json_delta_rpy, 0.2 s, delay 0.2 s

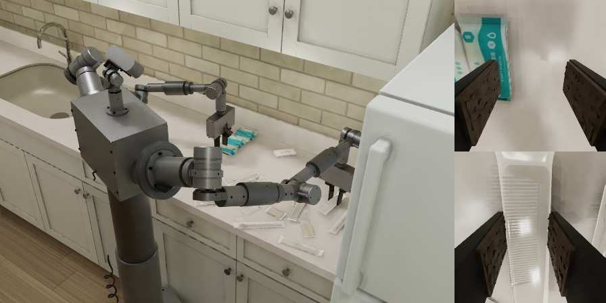R 662 -300 27, -2 0 -100, 22 -98 -1, 28. L 494 223 61, 0 1 -100, -94 -33 0, 47. Camera -553 -1268 1275, 48 67 -56, 81 -59 0

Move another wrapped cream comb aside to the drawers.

{"right": {"position": {"x": 0.3, "y": 0.3, "z": -4.7}, "grip": 0.31}}
